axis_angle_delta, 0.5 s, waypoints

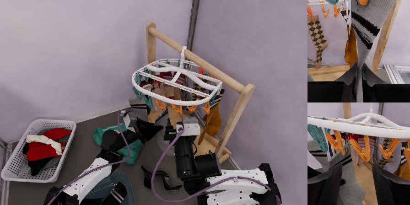R 232 -241 463, 93 -31 21, -32 -95 -1, 50. L 306 -205 346, 1 -95 30, -99 4 14, 4. Camera -121 -16 1013, 62 -24 -74, -38 -93 -1

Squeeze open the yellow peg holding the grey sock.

right position: -0.2 1.3 -2.3; rotation: 0.05 1.00 0.00 2.8; gripper: 5.0
left position: 1.1 -1.8 -4.2; rotation: -0.37 0.30 0.88 1.5; gripper: 0.0
